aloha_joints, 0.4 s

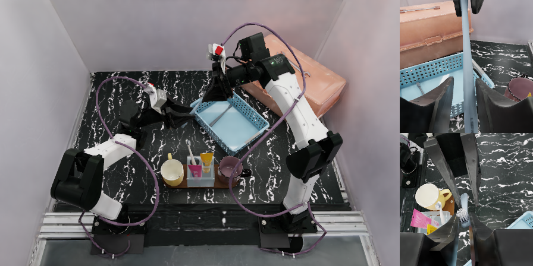R joints 25 106 121 -62 -60 -32, 322 -5 343, -5 93 -37, 99 -1 -15, 12. L joints -18 87 44 59 60 -13, 313 45 268, 18 -97 16, -98 -19 0, 27. Camera -170 15 943, 51 0 -86, 0 -100 0
[-0.317, 1.511, 0.764, 1.030, 1.047, -0.226, 0.31, 0.435, 1.849, 2.106, -1.074, -1.040, -0.563, 0.14]

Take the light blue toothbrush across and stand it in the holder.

[-0.157, 1.372, 0.638, 1.051, 1.143, -0.272, 0.58, 0.436, 1.845, 2.091, -1.062, -1.018, -0.553, 0.00]
